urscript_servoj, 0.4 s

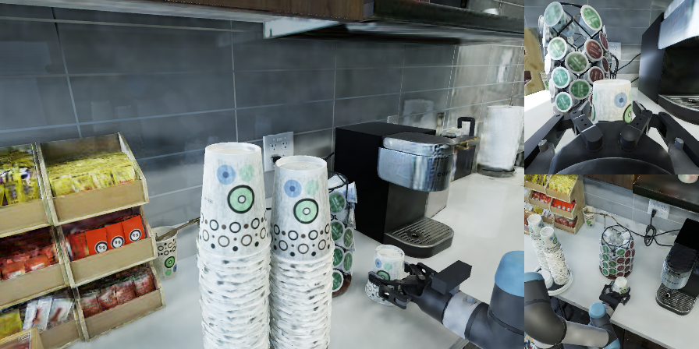R joints -220 -88 142 -54 50 -180, 521 -52 63, 100 0 -1, 0 -100 0, 85. Camera 147 505 503, 81 -50 -31, -53 -85 -3
servoj([-3.8329, -1.5343, 2.4807, -0.9439, 0.8758, -3.1432])
rq_move(1)

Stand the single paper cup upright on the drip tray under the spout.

servoj([-3.8330, -1.5331, 2.4807, -0.9455, 0.8758, -3.1432])
rq_move(42)
